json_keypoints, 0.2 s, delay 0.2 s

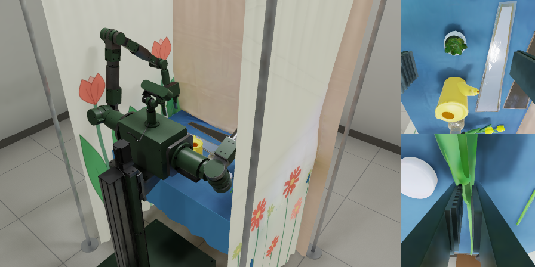R 373 -239 54, -31 -9 -95, 28 -96 1, 8. L 388 281 231, 0 -11 -99, 100 0 0, 86. Camera -865 -1010 1289, 63 53 -56, 64 -76 0
{"right": {"points": [409.8, -228.0, 167.2, 369.0, -225.9, 53.5, 376.6, -252.5, 53.7]}, "left": {"points": [388.1, 293.9, 350.4, 441.2, 281.3, 231.2, 335.3, 281.1, 231.0]}}

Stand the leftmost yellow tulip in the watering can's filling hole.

{"right": {"points": [409.9, -227.5, 177.3, 370.3, -228.6, 63.5, 375.8, -247.8, 63.6]}, "left": {"points": [388.0, 293.7, 350.5, 440.8, 281.1, 231.2, 335.7, 281.2, 231.0]}}
